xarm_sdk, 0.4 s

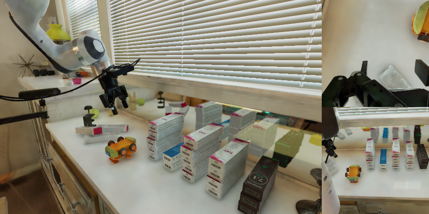R 585 227 152, 23 -23 -95, -92 -38 -13, 73. Camera 215 -469 388, 63 72 -28, 75 -66 -2
arm.set_servo_cartesian([584.8, 226.7, 151.5, -171.9, -17.1, -70.2])
arm.set_gripper_position(707)

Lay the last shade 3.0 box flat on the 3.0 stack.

arm.set_servo_cartesian([587.2, 350.7, 104.5, -178.2, -21.5, -46.8])
arm.set_gripper_position(709)
